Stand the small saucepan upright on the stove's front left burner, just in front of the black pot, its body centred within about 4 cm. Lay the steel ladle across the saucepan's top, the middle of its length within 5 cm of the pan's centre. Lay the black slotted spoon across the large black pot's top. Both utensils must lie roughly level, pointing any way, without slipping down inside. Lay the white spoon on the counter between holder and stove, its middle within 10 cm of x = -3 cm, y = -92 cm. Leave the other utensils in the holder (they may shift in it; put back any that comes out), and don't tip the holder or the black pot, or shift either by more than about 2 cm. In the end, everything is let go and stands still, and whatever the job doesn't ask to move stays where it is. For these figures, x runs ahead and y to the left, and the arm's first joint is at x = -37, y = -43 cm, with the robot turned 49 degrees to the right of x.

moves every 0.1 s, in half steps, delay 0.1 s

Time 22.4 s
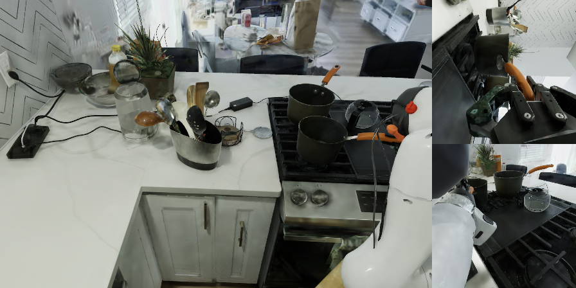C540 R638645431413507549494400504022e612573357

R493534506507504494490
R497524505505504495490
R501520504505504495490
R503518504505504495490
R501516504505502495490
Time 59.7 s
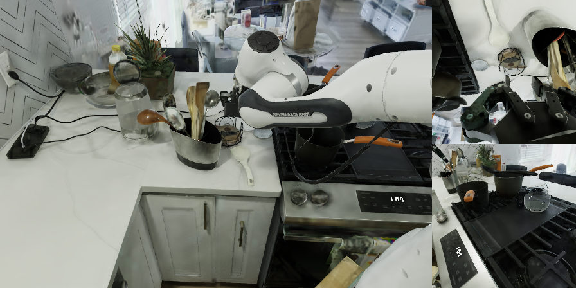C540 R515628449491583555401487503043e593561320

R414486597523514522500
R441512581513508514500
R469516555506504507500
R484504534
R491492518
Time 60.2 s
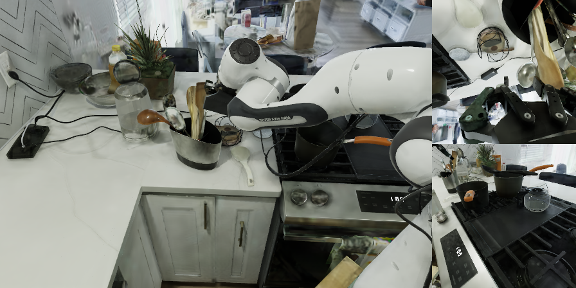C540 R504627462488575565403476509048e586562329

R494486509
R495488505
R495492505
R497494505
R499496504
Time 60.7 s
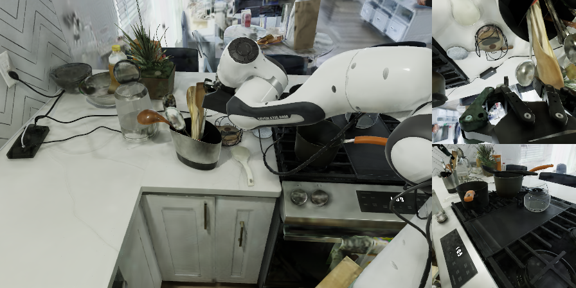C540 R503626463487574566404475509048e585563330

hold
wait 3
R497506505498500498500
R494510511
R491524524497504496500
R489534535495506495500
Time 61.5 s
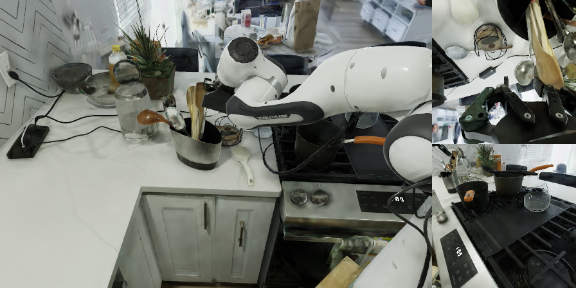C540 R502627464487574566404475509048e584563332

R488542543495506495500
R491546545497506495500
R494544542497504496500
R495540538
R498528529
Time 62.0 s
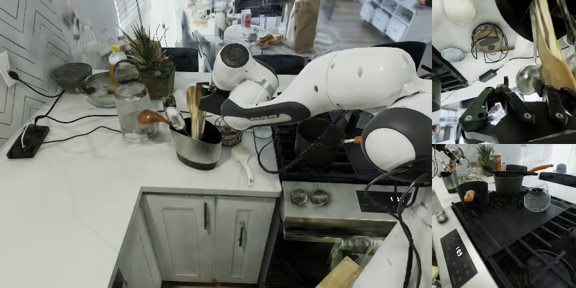C540 R500635471490575565403477511048e580566339

R497516523
R499506515
R500500508
R501496504
R500496502
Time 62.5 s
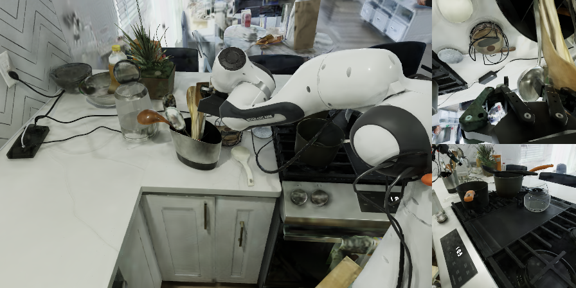C540 R500638474490576564403477512048e578567342

R502496502
hold
R502500500500500498460
R500500500500500498460
R500500498500500500460
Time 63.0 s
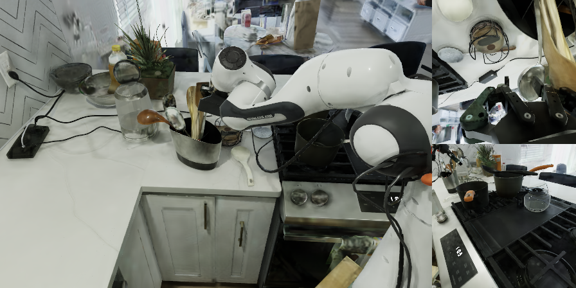C540 R500638475490576565403477512041e578567342

R498500498500500500465
R498500498500500500474
R500500498500500500483
R500500498500500500492
R500500498500500500493
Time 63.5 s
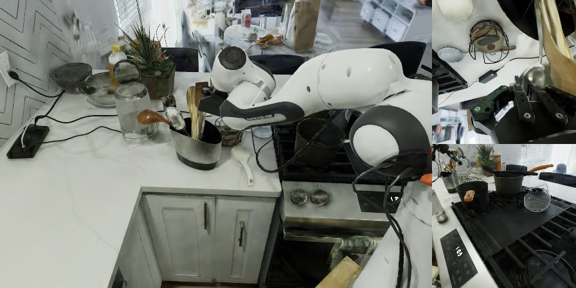C540 R500638475490575565403477512008e578567342

R500500498500500500493
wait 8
R500496502
R499490504
R499470515
R501452524
R505428536
R509416545
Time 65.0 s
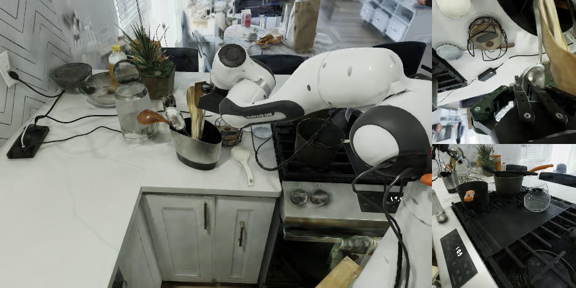C540 R500634476490575566404477512008e578567342

R512408551
R515408554
R516406558
R517404562
R517402564495498497493
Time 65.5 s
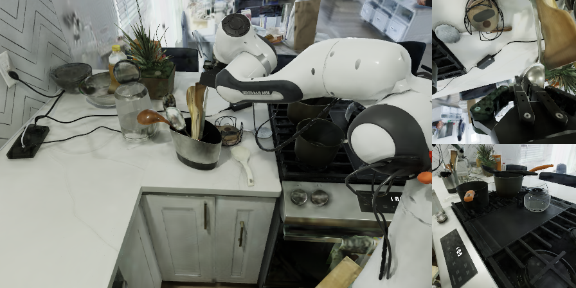C540 R502616483491574567404476513008e578568344

R515400564495498497493
R517402564494498499493
R519406561494498501493
R555426550493506507493
R591444536492516512493
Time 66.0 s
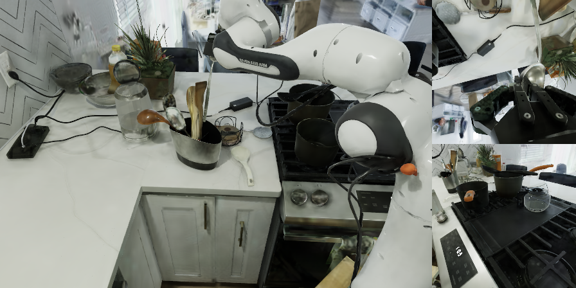C540 R507598492492574567404477515008e576570349

R637474509490530520493
R666496482488540529493
R674522442485552536493
R671544408486558542493
R661562377487564546493
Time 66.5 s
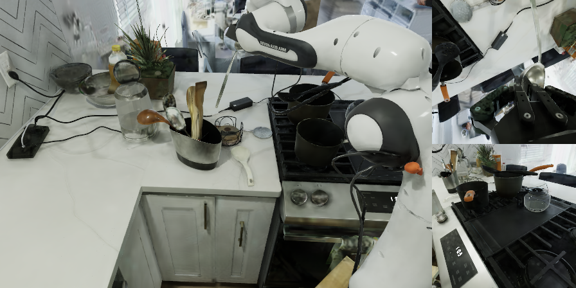C540 R532594496498576565414466538008e582568346

R653576360488568549493
R651582351488570551493
R651584349490572551493
R651584351490574551493
R651584351492574551493
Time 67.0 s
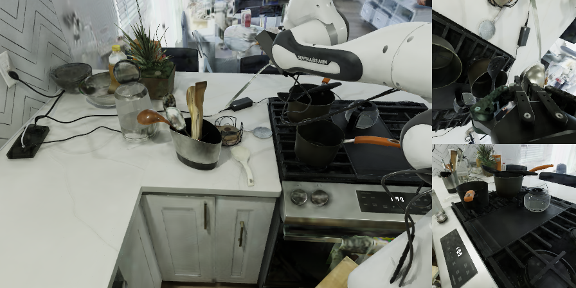C540 R560605477505581558452451573008e593561326

R648582353492574551493
R644582356492574551493
R635580364494568548493
R627580374495564544493
R616588386497552537493
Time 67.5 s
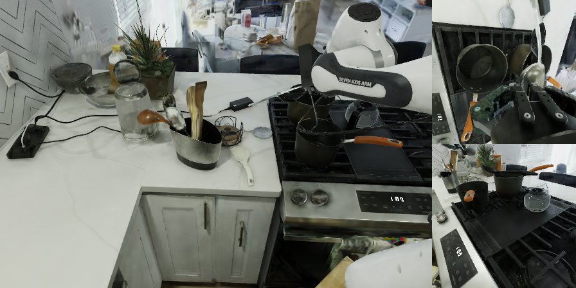C540 R589620455508587550505450586008e601561305

R608596398501544533493
R591602416503528524493
R578606431503516516493
R553586448504508511493
R537566462504502507493
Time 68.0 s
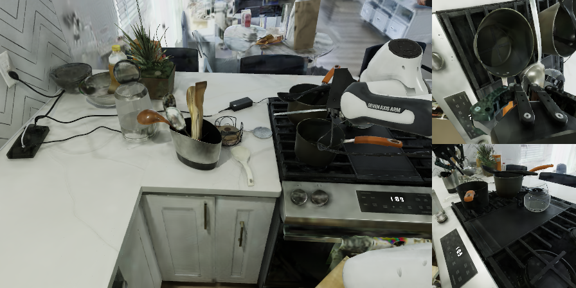C540 R609638441507589546532454583008e603564293

R519534476
R511512483
R506500489
R504496491
R504496491
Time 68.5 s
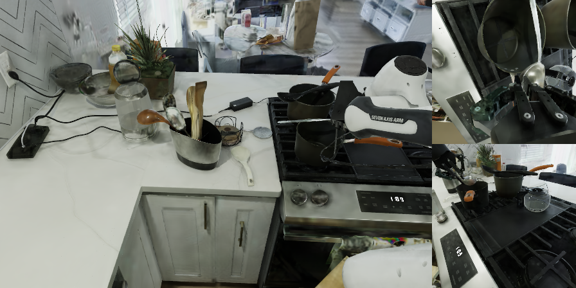C540 R612644438506589546534455583008e604564292

R502498491
R501498494
R499500496
hold
hold
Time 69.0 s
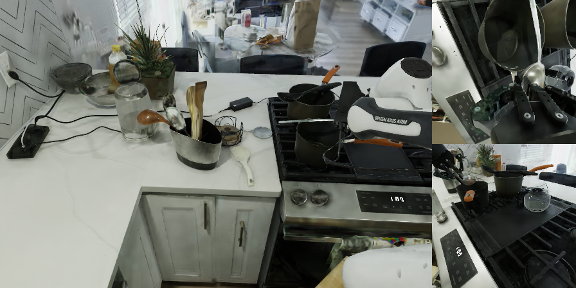C540 R613644437504588548533454582008e604565290

hold
hold
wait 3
R500506500500502502493
R500510500501502506493
R500522498502504510493
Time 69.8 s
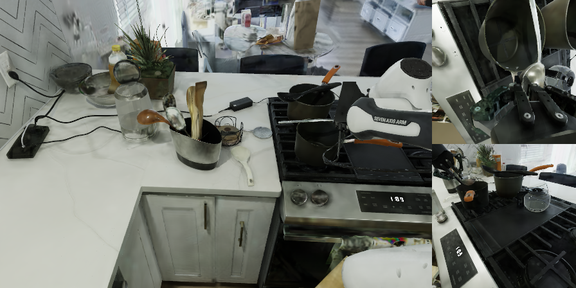C540 R613644437504588548533454582008e603565290

R501530496505504513493
R503534495504504511493
R501536496502502508493
R498528498
R496520501
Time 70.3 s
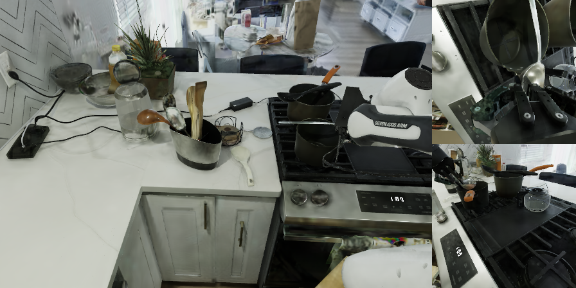C540 R613649436501587549538454580008e604565290

R497512505
R499508504
R499506504
R499506504
R499504504
R497504505
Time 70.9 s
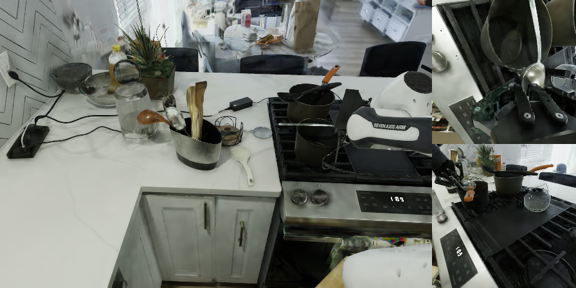C540 R613650436501587549539454580008e604565290

R495502503500498502518
R495500503500498500518
R496500503500498500518
R498500500500500500509
hold
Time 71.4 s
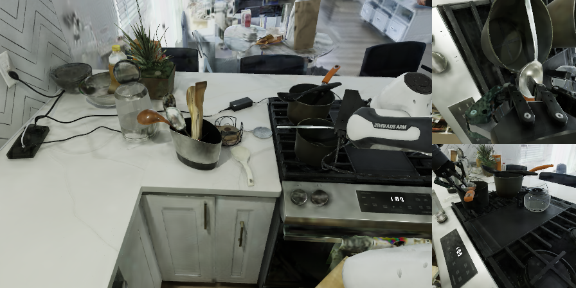C540 R612651436500587550538454580026e605565290

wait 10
R501492496
R502486491
R502466481
R502446469
R503414453498500500506
R502390440498500498506
R500366431498500498514
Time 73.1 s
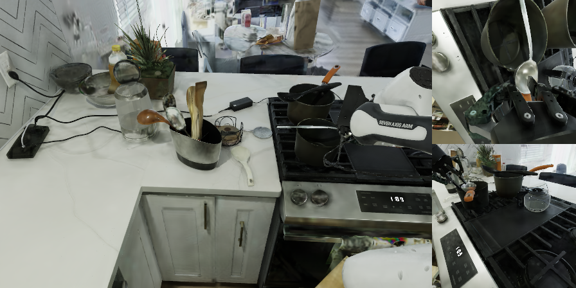C540 R612645434499587550538454580030e605567286

R499352425498500498509
R499352425498502498516
R499358427498502500507
R500390441498502500509
R501420453
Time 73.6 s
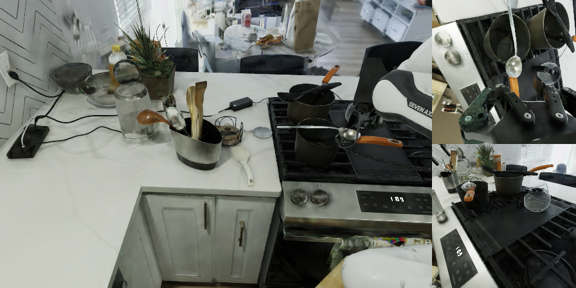C540 R612619424499586551537453580049e605574272

R501456467
R501480477493504497500
R503494483493504497500
R503498487493504497500
R505498487494504499500
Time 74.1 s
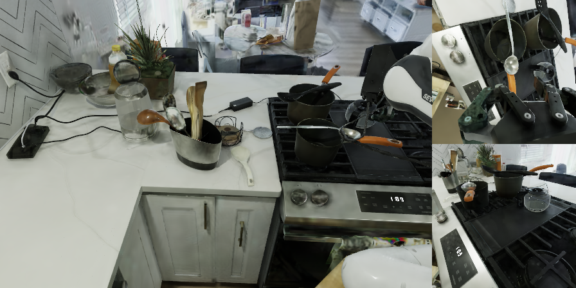C540 R611612421498586551537453580051e604576269

R505498487496504499500
R506496491
R503496493
R501496496
hold
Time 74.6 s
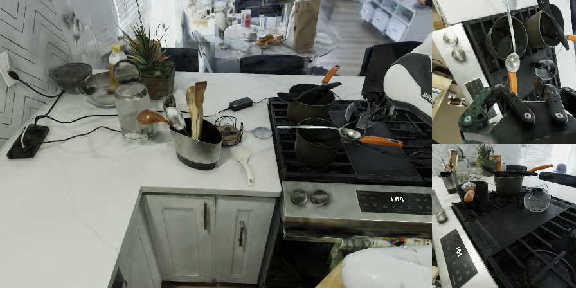C540 R612611419500587550538454580051e603576269

hold
hold
hold
hold
hold
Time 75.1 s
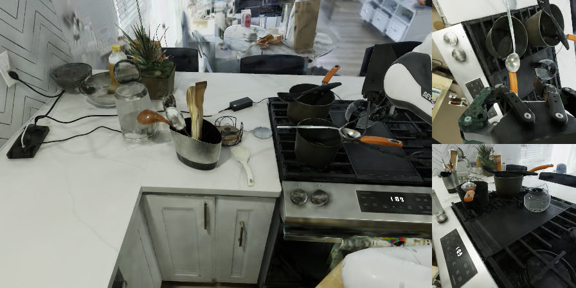C540 R612611419500587550538454580051e603576269

hold
hold
hold
hold
hold
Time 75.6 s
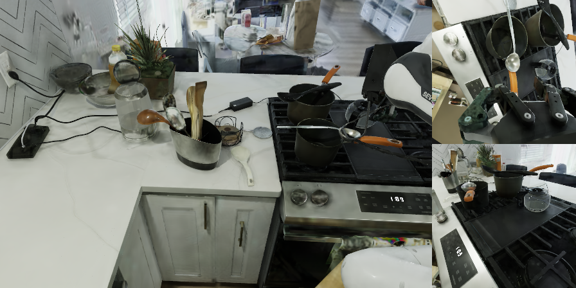C540 R612611419500587550538454580051e603576269

hold
hold
hold
hold
hold
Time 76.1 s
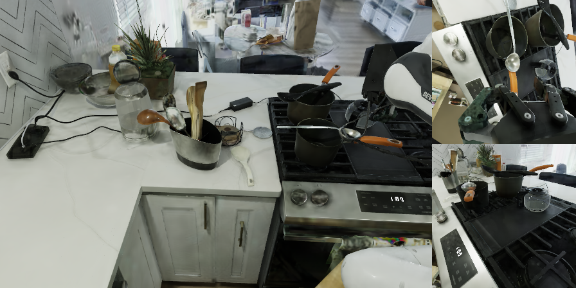C540 R612611419500587550538454580051e603576269

done
